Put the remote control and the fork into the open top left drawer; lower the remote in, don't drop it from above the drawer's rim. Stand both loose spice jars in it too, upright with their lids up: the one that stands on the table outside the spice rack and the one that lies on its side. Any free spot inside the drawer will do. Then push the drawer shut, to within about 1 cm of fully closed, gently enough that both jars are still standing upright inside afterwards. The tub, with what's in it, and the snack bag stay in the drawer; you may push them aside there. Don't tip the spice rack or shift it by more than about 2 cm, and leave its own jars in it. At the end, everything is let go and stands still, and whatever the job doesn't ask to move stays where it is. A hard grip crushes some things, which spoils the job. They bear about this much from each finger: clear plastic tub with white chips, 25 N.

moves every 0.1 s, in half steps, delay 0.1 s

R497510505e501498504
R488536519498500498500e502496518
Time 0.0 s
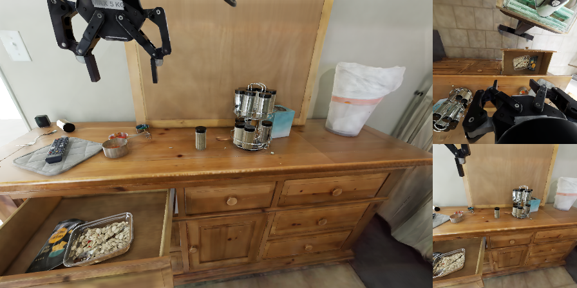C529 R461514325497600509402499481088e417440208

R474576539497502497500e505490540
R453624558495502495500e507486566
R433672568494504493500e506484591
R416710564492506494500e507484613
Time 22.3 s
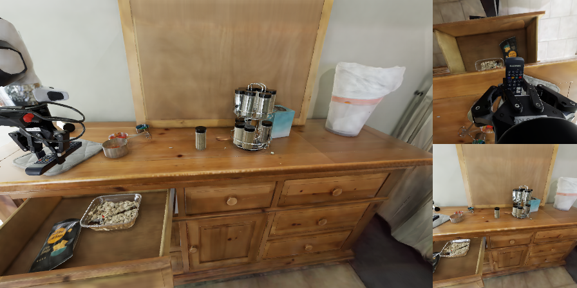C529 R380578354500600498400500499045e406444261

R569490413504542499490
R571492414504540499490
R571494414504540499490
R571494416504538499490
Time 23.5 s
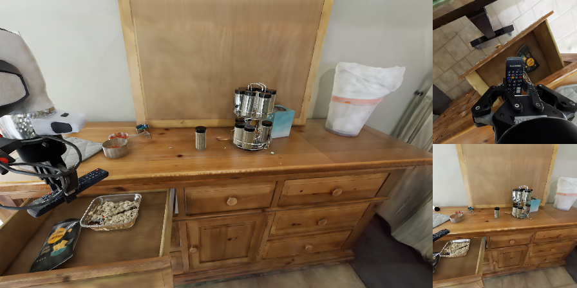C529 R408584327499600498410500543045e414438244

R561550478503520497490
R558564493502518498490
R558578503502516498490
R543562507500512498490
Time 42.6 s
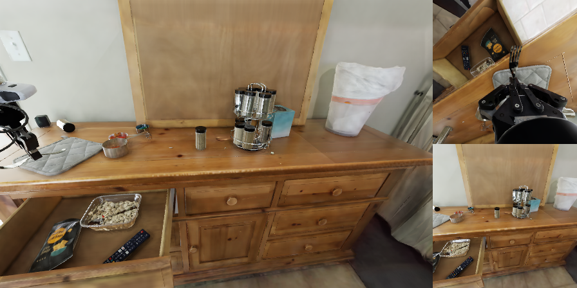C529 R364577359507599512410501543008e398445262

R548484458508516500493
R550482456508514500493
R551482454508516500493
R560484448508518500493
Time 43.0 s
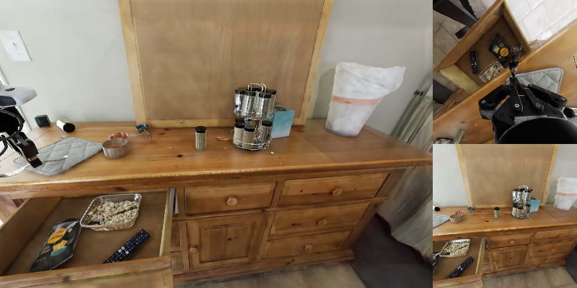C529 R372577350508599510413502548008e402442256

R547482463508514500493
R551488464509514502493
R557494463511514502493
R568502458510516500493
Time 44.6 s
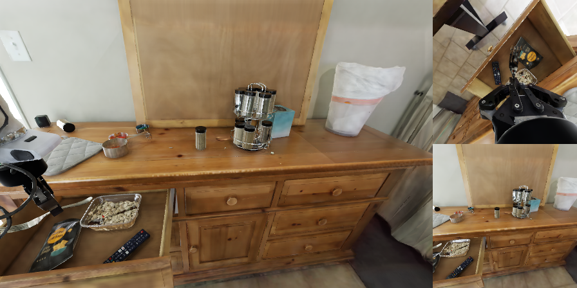C529 R401594325508599508422501562008e411440251

R534566525506504499493
R530574524506504499493
R527580527506504499493
R526592533506502499493
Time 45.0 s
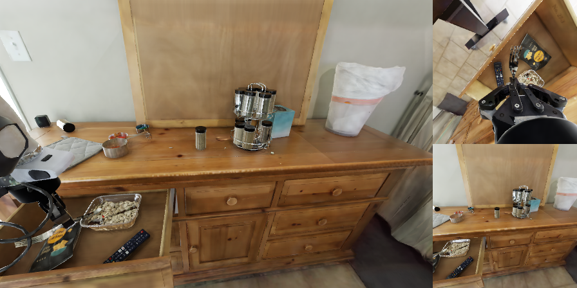C529 R405604323508599508422501563008e408444262

R522576534506502499493
R515584538506502499493
R509590539506502499493
R507600539506502499493
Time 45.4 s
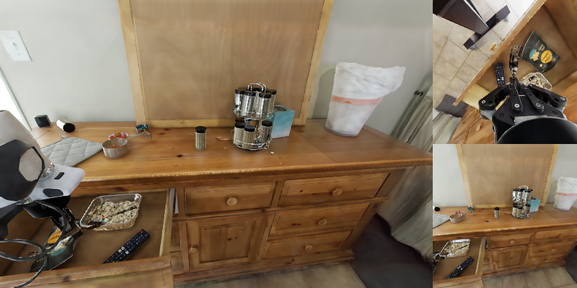C529 R408615323508599508422501563008e403451274

R506582538506502499493
R502588536506502499493
R498594537506504499493
R496598538506504499493
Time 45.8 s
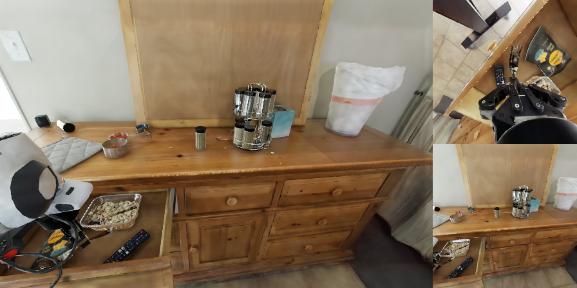C529 R409626323508599508422501563008e398460285

R496586536506504499493
R493582534506504499493
R493574534506504501493
R493566532506504501493
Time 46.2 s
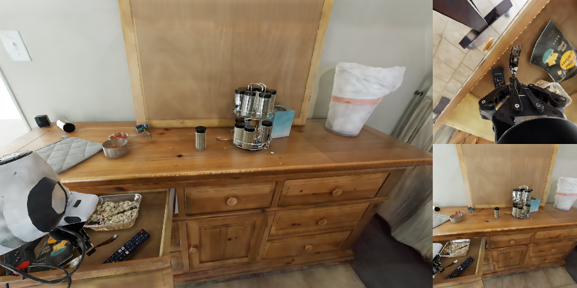C529 R409636324509599508422502563008e394471293

R493558532506504501493
R494550530506504501493
R492542530506504501493
R492538528504502501493
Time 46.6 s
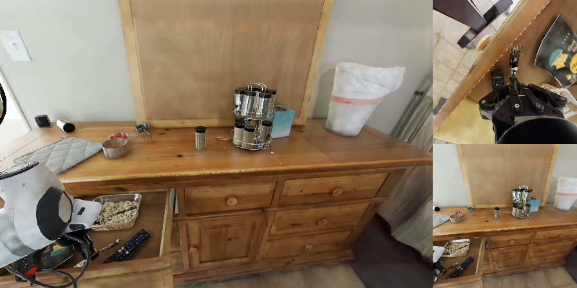C529 R410643324510599508422502563008e392478297

R492534528505502503493
R492532526507504503493
R494532526507504503492
R493528524507504503493
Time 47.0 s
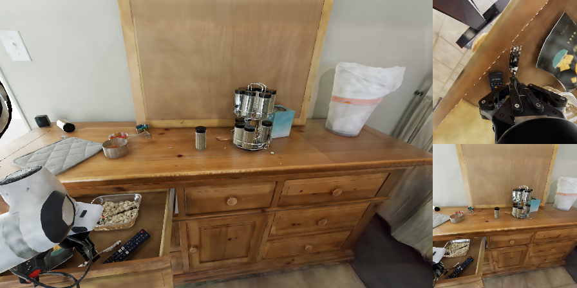C529 R409646325510599508422502562008e391481299

R493524524505504503493
R493518524505504503493
R494514526505504503493
R493512524505504503492
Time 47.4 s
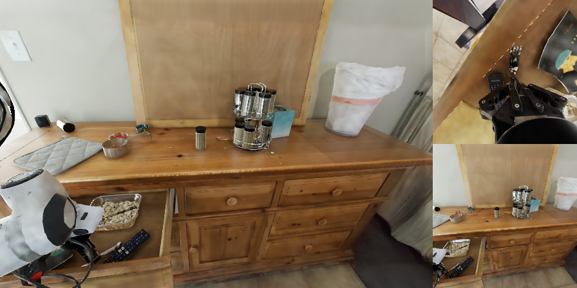C529 R409648325510599508422502562008e391483299

R495512524505506503492
R496512519504504501493
R497510513
R499506506
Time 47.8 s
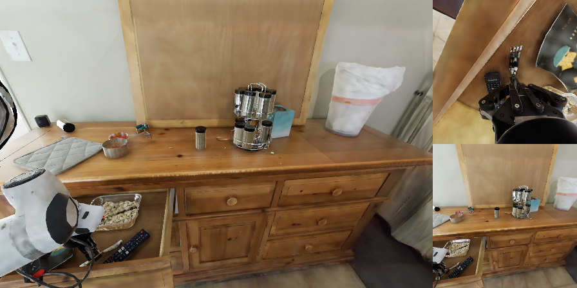C529 R409649327509599510423501563008e390484300

hold
hold
hold
R500496498
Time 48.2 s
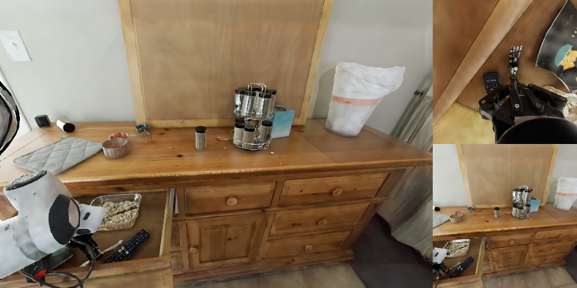C529 R409650328509599510423500564008e390486301

R500496498
R500496498
R500496498
R500496498
R500496498
R500496498
R500496498500500500517
R500496498500500500517
R500486498500500500517
R500478498500500500508
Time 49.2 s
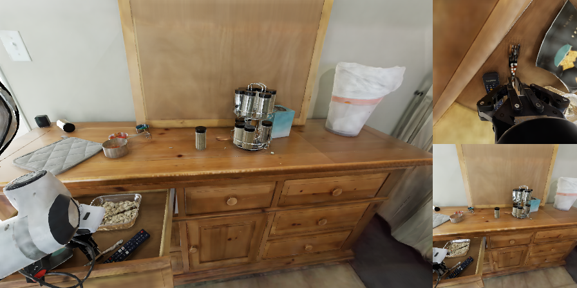C529 R409650328509599511423500564021e390485300

R500442498
R502406498
R507368496
R513342495
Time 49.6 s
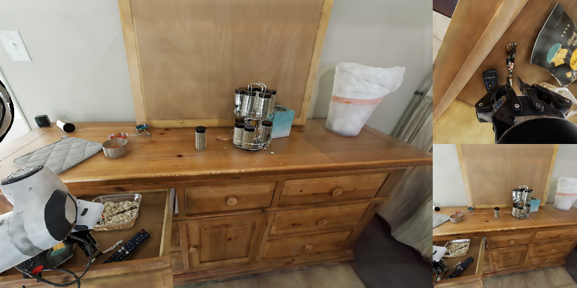C529 R408644329509599512424499565025e391480297

R529330502
R543330509496496499500
R562336519
R578344528496498501500
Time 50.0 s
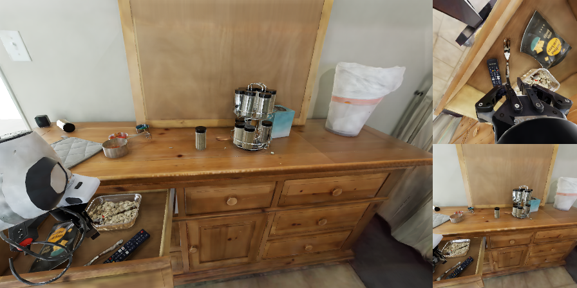C529 R411623333510599512425499566025e400461285

R584350535
R586356538
R585360542496498501500
R582366547496500501500
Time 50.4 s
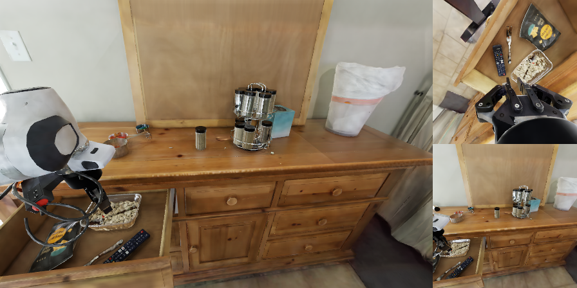C529 R422603339509599511426499567025e413447268

R581374558497504503500
R582382566497506503500
R585396577495512503500
R590408589495516503500
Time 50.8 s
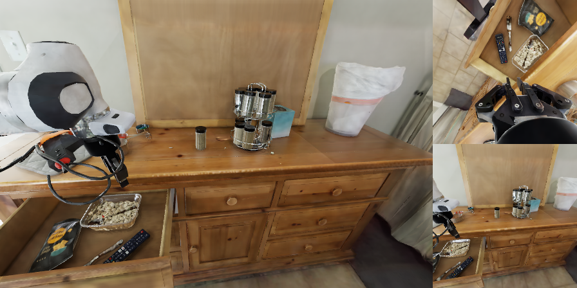C529 R435584347509599511429499570025e417442257

R584430590493520506500
R577450587493520506500
R572470584493520506500
R554490566493514504500
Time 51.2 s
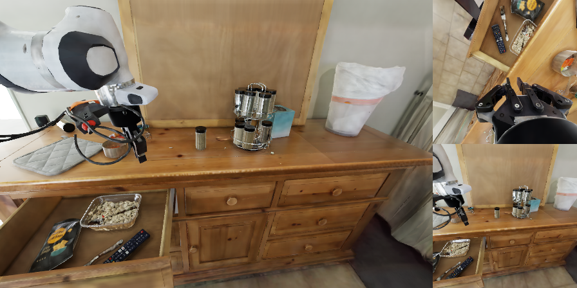C529 R446571359508599509438498578025e419442257

R554494568493514504500
R555492572493516506500
R563484580493520506500
R554488566495516503500
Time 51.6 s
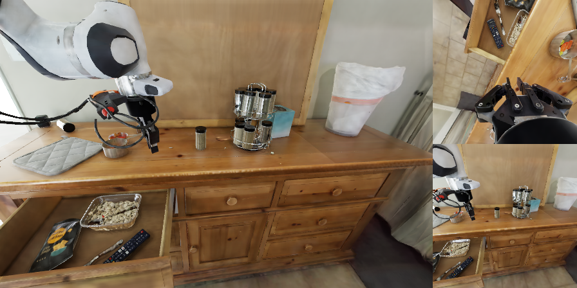C529 R453568367507599508444498583025e421444263

R556486567495518503500
R555484570493522506500
R561480579493524506500
R552486566495520505500
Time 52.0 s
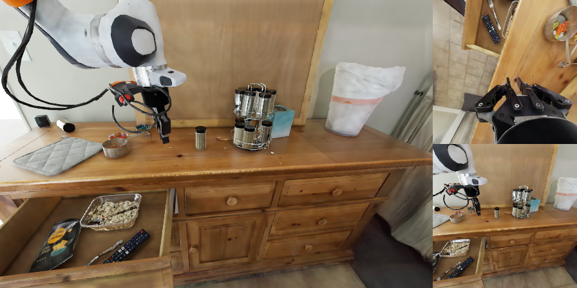C529 R460564375506600506452498588025e422447268

R555486570495520505500
R555486572493522506500
R561480581493524506500
R550488567495520503500
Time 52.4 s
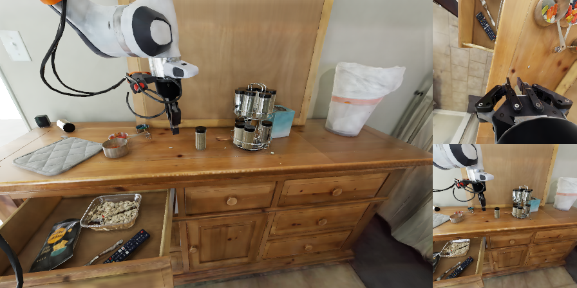C529 R467559383504600504460498592025e425452275

R553488570495520503500
R555486572495522505500
R558482577495522505500
R552486568495518505500
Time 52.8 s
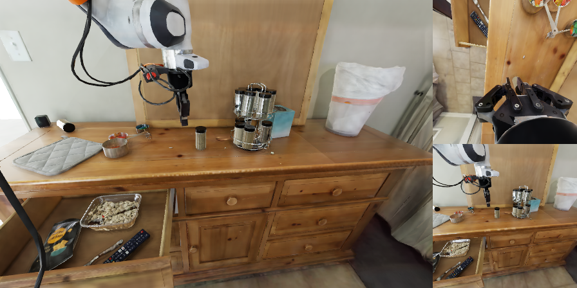C529 R473555391503600503469498595025e427457282

R547492563495516505500
R539496557495516505500
R537498553495514505500
R533498548497514503500
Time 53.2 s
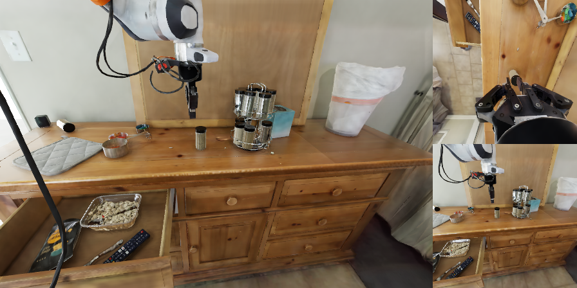C529 R479551398502600502477499597025e431464288

R530500541497512503500
R524504536497510503500
R521504530497508503500
R519506529497508503500
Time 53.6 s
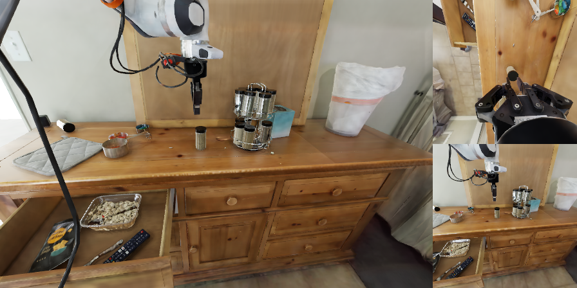C529 R482549402502600501481499598025e433470292

R518506527498508502500
R518506525499508504500
R515508519499506504500
R511510514
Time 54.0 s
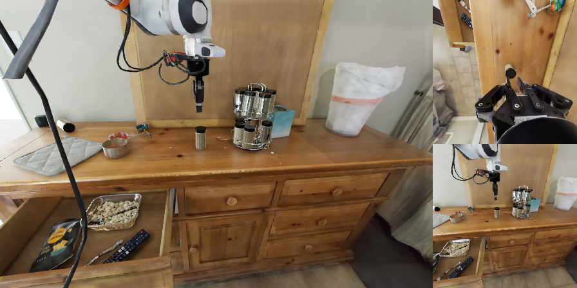C529 R484548405501600501484499599025e435474295

R508512510
R506514509
R504514507
R503514505
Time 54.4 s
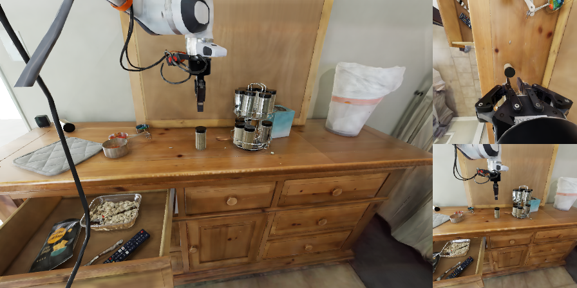C529 R485548406501600501484499599025e436476296

R505512505
R505506505
R503500503
R498496502
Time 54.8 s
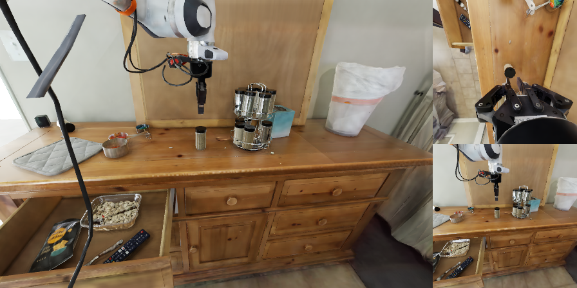C529 R486550406500600500485500599025e437479297

R496496501
R496498499
R498500498
hold
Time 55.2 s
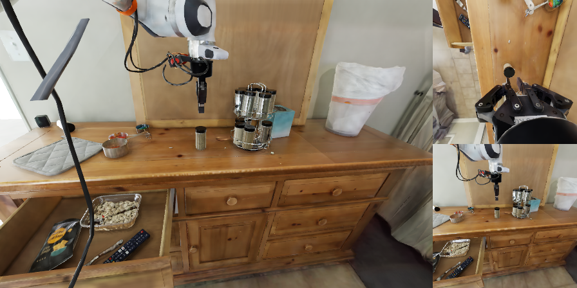C529 R486549407500600500486500599025e437479297

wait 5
R500530498498500500540
R500560498498500500540
R502584498500500498540
R502578502502500498540
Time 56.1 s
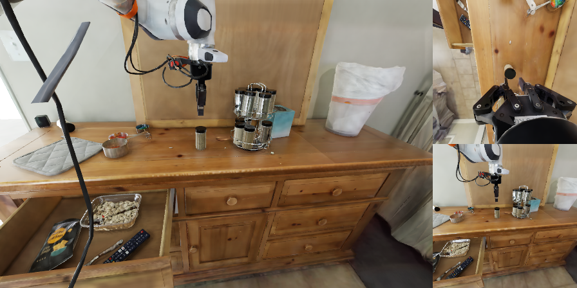C529 R485553406499600499486501599041e437480298

R505572503502500498531
R503558503503498497522
R503548503503498497514
R501540504503498497505
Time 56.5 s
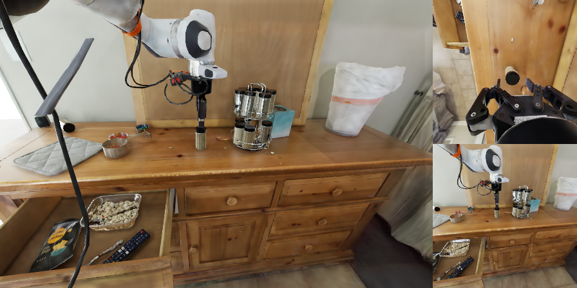C529 R486564406499600498486502599074e437482299

R501534504
R501528506
R503524505
R503524505
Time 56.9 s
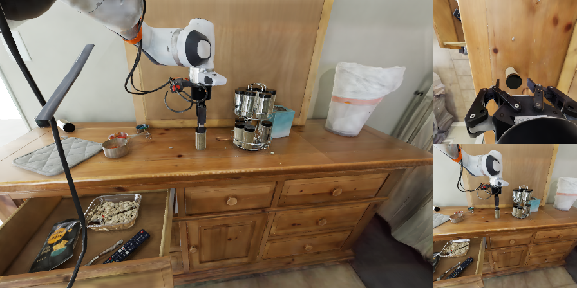C529 R485569406499600498486502599077e437483299

R503524505
R503524505
R501518506
R502512508
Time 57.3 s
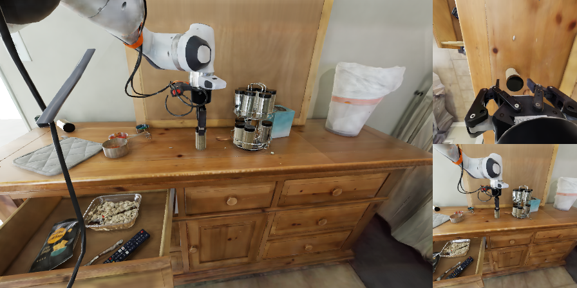C529 R486572406499600498486502599077e437483299

R502508508
R502504508
R502504508
R502504508
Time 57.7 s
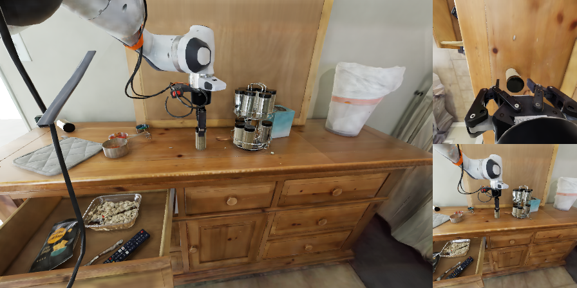C529 R486573406499600498486502599077e437483299

R501504504
hold
hold
hold
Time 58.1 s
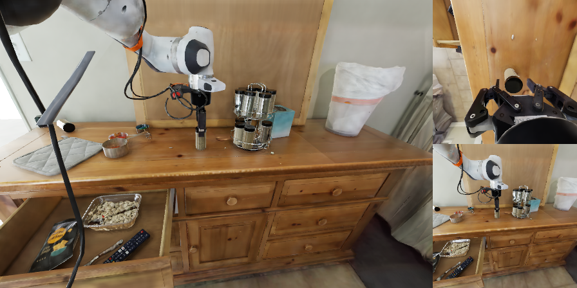C529 R486573407500600500486500599077e437483299

R503496497
R503496497
R502496498
R500496498
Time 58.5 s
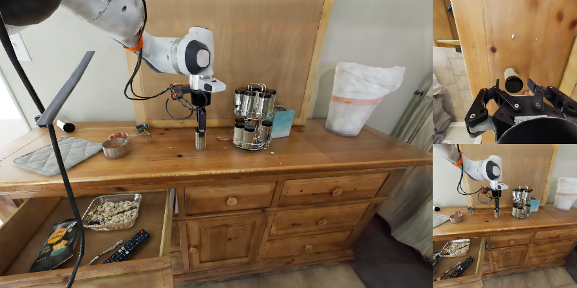C529 R486574407500600500486500599077e437483299

R500496498
R498496498
R500496498
hold
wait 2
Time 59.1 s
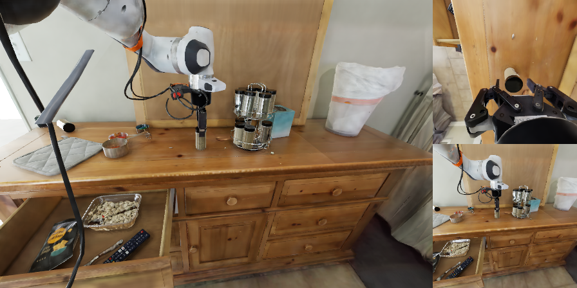C529 R486573407500600500485500599077e437483299

hold
hold
hold
R497500497500500502460
R498500498500500502460
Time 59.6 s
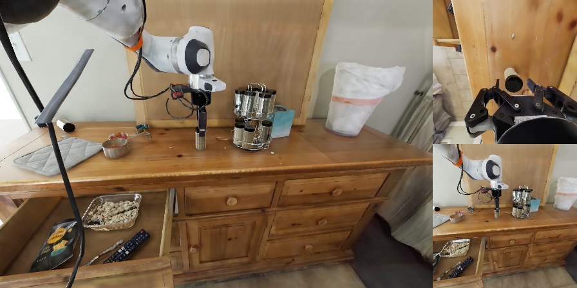C529 R486573407500600500485500599076e437483299

R500500498500500500460
R500498500500500500460
R500500500500500500460
R500500500500500500460
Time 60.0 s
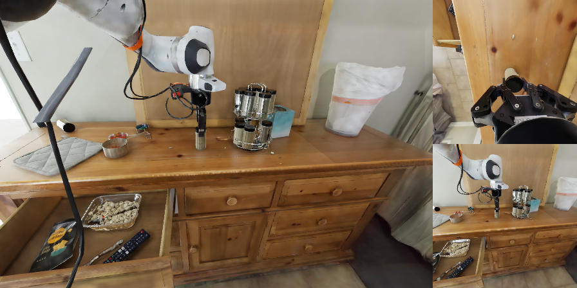C529 R486573406500600500485500599045e436483299

R500452500500500500460
R500404502500500500460
R500406500500500500460
R502428502
